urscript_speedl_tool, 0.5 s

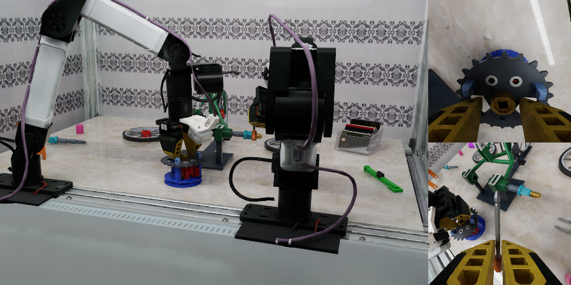R 97 244 1064, -46 58 67, 89 33 33, 4. L -70 330 1096, 5 100 2, -71 5 -70, 37. Camera 398, 0 27 96, 100 -1 0

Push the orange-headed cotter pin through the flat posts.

speedl(in_tool([0.000, -0.002, 0.000, 0.00, 0.00, 0.00]), a=5) # right
rq_move(255) # right
speedl(in_tool([0.010, -0.020, -0.090, 0.13, 0.18, -0.25]), a=5) # left
rq_move(150) # left
